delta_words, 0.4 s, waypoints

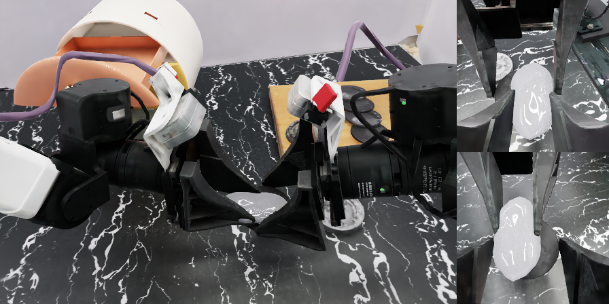R 30 321 255, -95 27 18, 18 1 98, 69. L 3 313 249, 98 10 -17, -18 3 -98, 36. Camera 433, -4 68 73, 100 6 0

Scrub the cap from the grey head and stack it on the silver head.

R right 1 down 4 near 2 tipnear 1 tipright 1 close 15 L right 30 down 9 away 1 tipnear 2 cw 3 tipleft 2 close 12
